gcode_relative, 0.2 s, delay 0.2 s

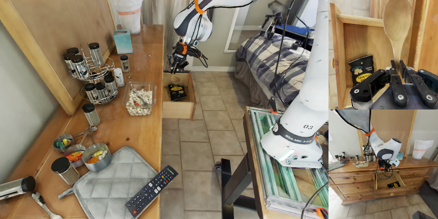R 539 -336 11, 30 18 -94, 90 26 34, 14. Camera 387 509 507, 17 -71 -69, -97 -24 0

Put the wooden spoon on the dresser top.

G91 G1 X26.2 Y9.4 Z3.8 A0.1 B-0.1 C-0.5 S0.3
